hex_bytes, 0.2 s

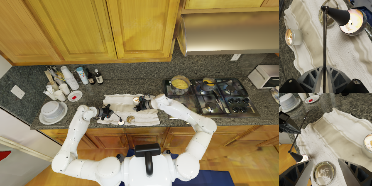R -64 937 603, -71 64 29, 57 27 78, 40. L -262 996 588, 47 77 44, -45 64 -63, 3. Camera 1116, -2 78 63, 100 2 0

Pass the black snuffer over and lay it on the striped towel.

8706F58A07E87EC7EA7CD8296FA80E80B7DD7BAFFF
